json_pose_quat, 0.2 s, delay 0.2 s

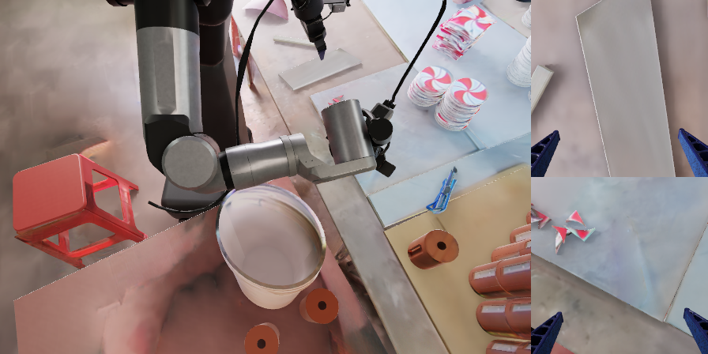R 376 -273 165, 34 47 -82, 81 -59 0, 103. L 269 175 96, 29 12 -95, 34 -94 -1, 103. Camera 186 -665 850, -7 42 -91, 100 6 -5
{"right": {"position": [0.376, -0.273, 0.165], "rotation": [0.139, -0.849, -0.432, -0.269], "gripper": 0.103}, "left": {"position": [0.269, 0.175, 0.096], "rotation": [0.034, -0.973, -0.169, -0.156], "gripper": 0.103}}

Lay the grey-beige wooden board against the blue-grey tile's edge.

{"right": {"rotation": [0.139, -0.849, -0.433, -0.269]}, "left": {"position": [0.264, 0.162, 0.077], "rotation": [0.043, -0.961, -0.216, -0.166]}}
